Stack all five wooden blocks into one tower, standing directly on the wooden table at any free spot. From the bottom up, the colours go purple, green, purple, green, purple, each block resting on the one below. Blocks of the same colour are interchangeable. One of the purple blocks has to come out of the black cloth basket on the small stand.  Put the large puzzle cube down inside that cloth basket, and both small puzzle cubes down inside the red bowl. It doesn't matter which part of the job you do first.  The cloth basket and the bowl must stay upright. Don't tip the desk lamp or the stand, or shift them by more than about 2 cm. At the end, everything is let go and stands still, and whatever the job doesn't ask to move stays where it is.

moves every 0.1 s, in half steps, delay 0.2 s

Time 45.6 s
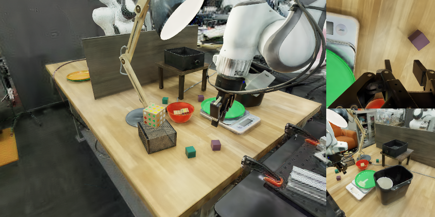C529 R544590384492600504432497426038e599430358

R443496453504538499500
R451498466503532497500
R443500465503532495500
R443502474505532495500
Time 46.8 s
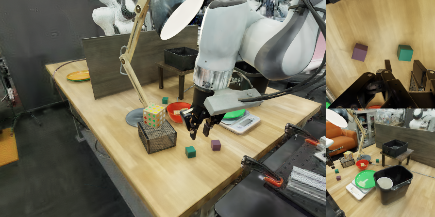C529 R525589365494599509406497465038e590431350

R476530503503508493500
R476532503503508493500
R480528502503506493500
R483524506501502494500
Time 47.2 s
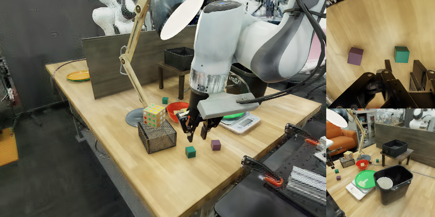C529 R523590364495599509404498471038e587432351

R485520507
R488516509
R490516508
R490516508
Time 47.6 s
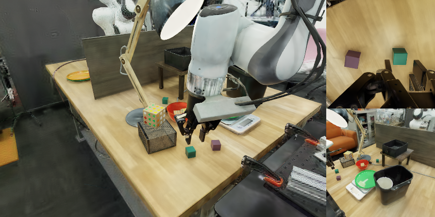C529 R522591364495599509404498473038e585433352

R491514506
R493512504
R496508501
hold
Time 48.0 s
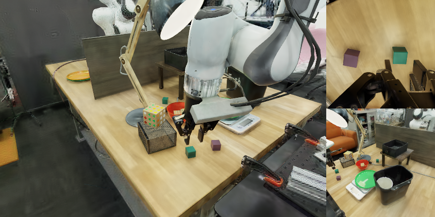C529 R521593365497599510404500473038e584434353

hold
R502496502
R502494502
R502494502
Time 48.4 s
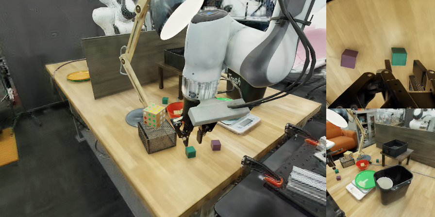C529 R521594365498600510404500472038e583435354

R502494502
R502494502
R502494502
R502494502
R502496500
R504496499
R504498499
R506500499
R505500497
R505500497
hold
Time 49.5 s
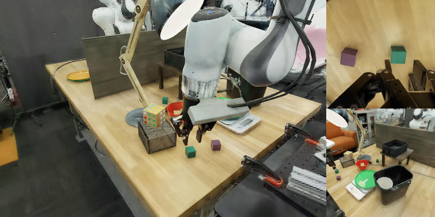C529 R521593365497599510404500472038e583435353

hold
hold
hold
hold
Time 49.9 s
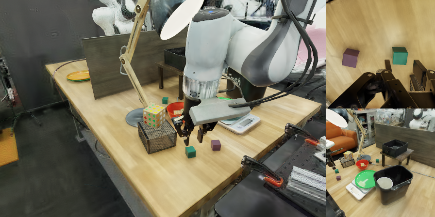C529 R521593365498599510404501472038e583434353

R498506500500500500511
R496512501498500500511
R496514501498500500507
R496520501
R494526501
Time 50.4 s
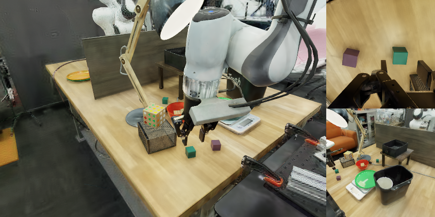C529 R521593365498599510404501472050e583434353

R494528501
R489532498
R483534498494502501500
R479530497495504503500
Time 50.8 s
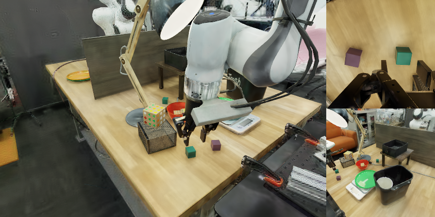C529 R523595366499599511404502471049e583435354

R477532497495504503500
R477534499495502503500
R479532497495502503500
R479534497495502503500
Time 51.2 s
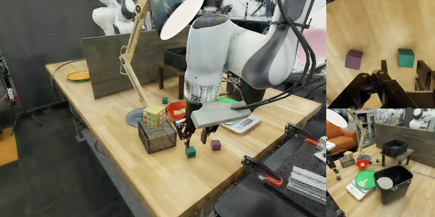C529 R523597366500599510404503472049e581436355

R479536497495502505500
R479534497495502505500
R479536497495502505500
R479536497497502505500
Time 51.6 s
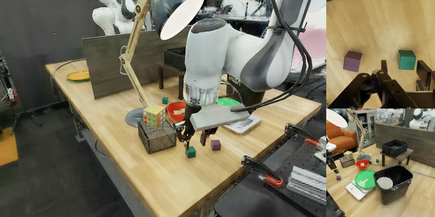C529 R523599366500600510404503472049e579438356

R479534497
R481534496
R481534496495502503500
R481532496495502503500
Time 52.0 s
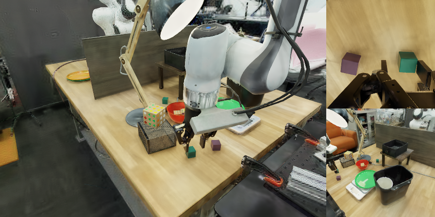C529 R523601366499600510404502471049e577439357

R481532498495502503500
R481528498497502505500
R483524498
R483522496
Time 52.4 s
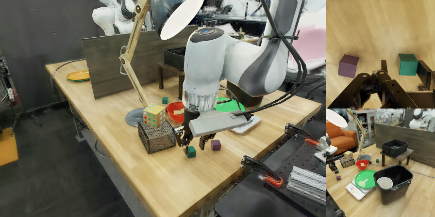C529 R522603366500600509404502472049e575441358

R485520495
R485518495
R485518495
R487518497
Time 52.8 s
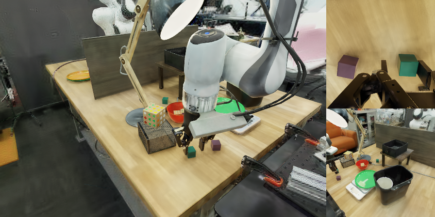C529 R522604366499600510404502472049e574441358

R491514498
R494508499
hold
hold
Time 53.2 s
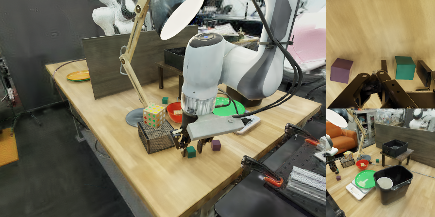C529 R521606366498600508404500472049e572443359

R500496500
R502494500
R502496500
R502496500
R502496500
R502496500
R502496500
R502496500
R502496502
R502496502
R504496501
R504496499
R504498499
R506498499
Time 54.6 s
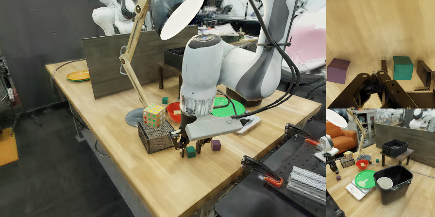C529 R520606366497600508404500472049e571444359

R506500499
R504500499
hold
hold
hold
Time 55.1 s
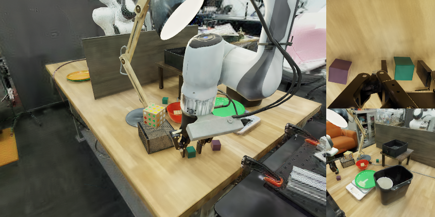C529 R520606366498600508404500472049e572443359

R500500502500500498460
R500500502500500498460
R500500502500500498460
R500500502500500498465
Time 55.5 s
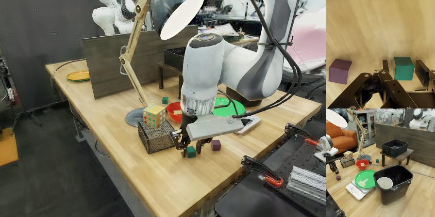C529 R520606366498600508404500472040e572443359

R500500502500500498474
R500500502500500498474
R500500502500500498474
hold
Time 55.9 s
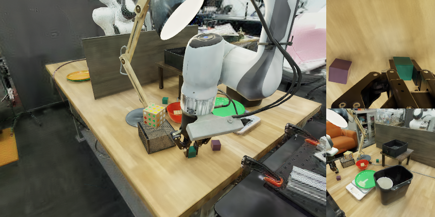C529 R520606366497600508404500473026e572443359

hold
hold
hold
R500492500
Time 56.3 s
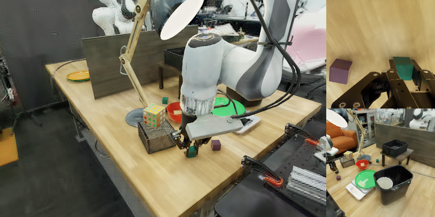C529 R520606366498600508404500473026e572443359

R500482498
R502464498502502500490
R505450497504504499490
R530438497509510496490
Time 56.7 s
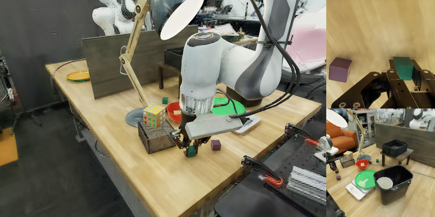C529 R520605366498600508404501473026e573442359

R551430501513516493490
R575436508511520494490
R583444514507520496490
R580456519504518499490
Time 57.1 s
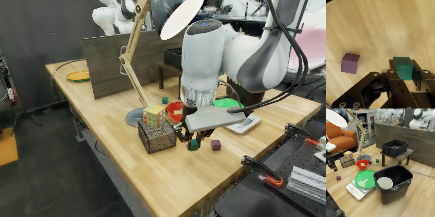C529 R523598366502599511403504478026e579437355

R557470516502512502490
R544478515501510504490
R534482513497510507490
R527484512495508507490
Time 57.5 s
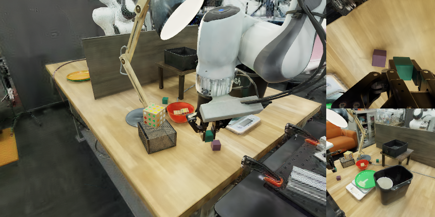C529 R534592369505599513401507486026e588431350

R521486510496506509490
R512486508496506511490
R507492505497504513490
R505494503495504513490
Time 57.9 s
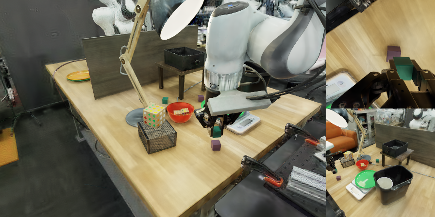C529 R540591371506599512401508491026e592430348

R503498505495504513490
R504500507495504513490
R500500508494504511490
R495498505496502511490
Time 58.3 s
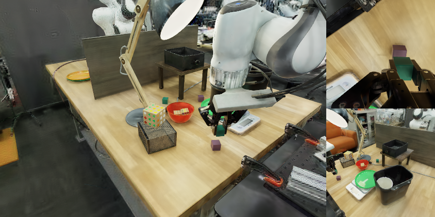C529 R543590372504599511400505493026e594429348

R490498502498502509490
R486496501498502509490
R485496499498500509490
R485496499498500509490
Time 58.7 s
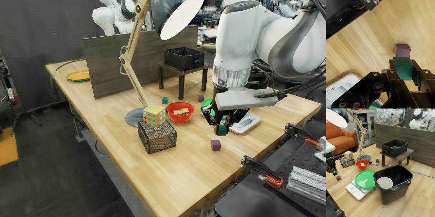C529 R544591373503600509400504494026e595429349

R490498500499500506490
R496500501
R498500500
hold
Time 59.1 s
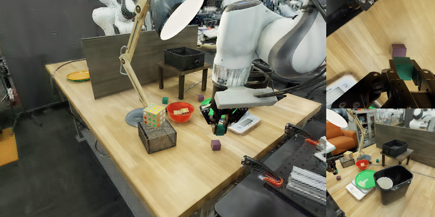C529 R543590373501600509400501494026e595429349

hold
hold
R498506498
R498512500
R496514501
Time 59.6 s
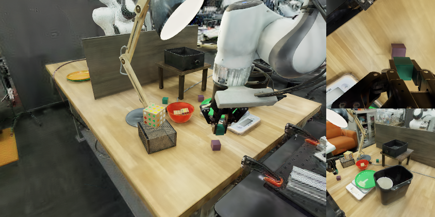C529 R543590373500600509400500494026e595429349

R494520499
R491526498498506500490
R489526498498508500490
R488528501498508500490
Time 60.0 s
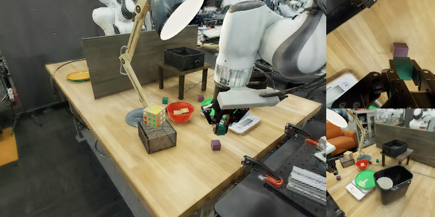C529 R544591374499600509400500492026e594429350

R484530502498506500490
R484528503500506498490
R484530503500506498490
R484530503500506498490
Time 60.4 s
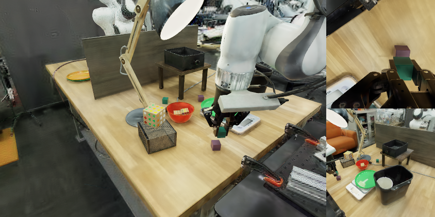C529 R544593373499600509400500493026e592430352

R486528503500506500490
R486530503498506500490
R486530503498506500490
R487528505500506498490
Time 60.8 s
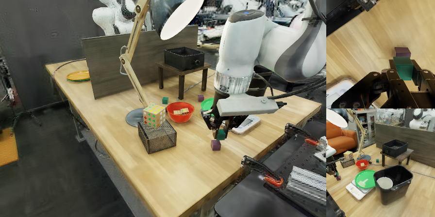C529 R544595373499600509400500493026e590432354

R487528505500506498490
R487522505
R487518505
R489516505
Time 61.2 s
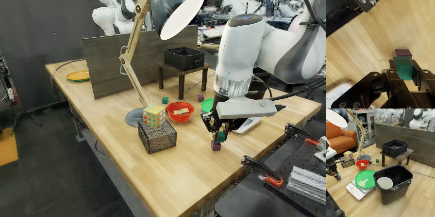C529 R544597373499600509400500493026e587433356

R489514505
R489512505
R491512504
R492510502
